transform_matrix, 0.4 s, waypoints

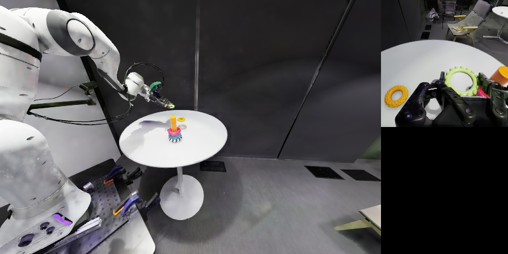R 657 218 225, 55 -67 -51, -76 -65 4, 64. Camera 192 -485 498, 61 63 -49, 72 -70 -1
matrix: 0.353 -0.758 0.549 0.657 -0.364 -0.652 -0.665 0.218 0.862 0.035 -0.505 0.225; gripper: 0.064

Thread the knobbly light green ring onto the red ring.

matrix: 0.323 -0.764 0.559 0.603 -0.380 -0.645 -0.662 0.121 0.867 0.002 -0.499 0.228; gripper: 0.044
